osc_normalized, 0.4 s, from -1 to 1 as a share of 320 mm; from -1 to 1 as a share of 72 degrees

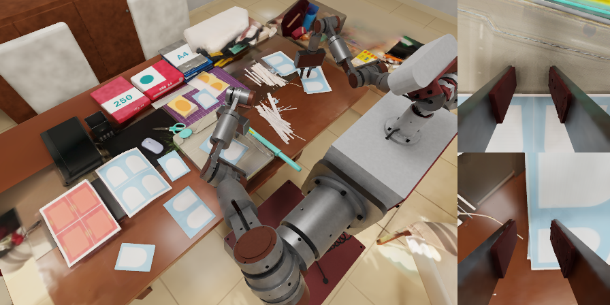R 574 -610 54, -2 -1 -100, -56 -83 2, 33. L 536 -14 57, 3 -13 -99, -97 -22 0, 32. Camera 5 505 1043, 40 -36 -84, -67 -74 1

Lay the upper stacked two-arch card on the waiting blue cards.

[0.000, 0.000, 0.000, 0.000, 0.000, 0.000, 0.20, -0.011, 0.043, 0.014, -0.001, 0.001, -0.001, 0.22]
